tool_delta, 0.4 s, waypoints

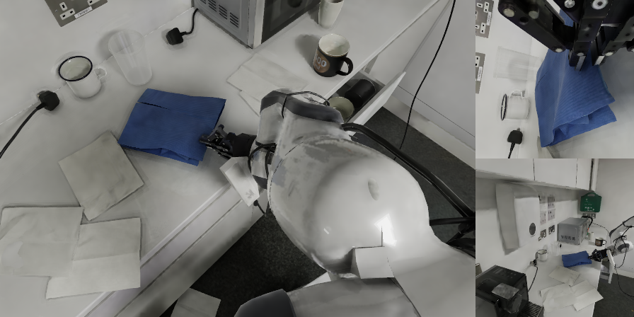R -81 682 406, -79 43 44, 38 90 -20, 12. Camera 741, 0 89 46, 100 0 0

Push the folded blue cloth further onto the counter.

R502511508499498501488
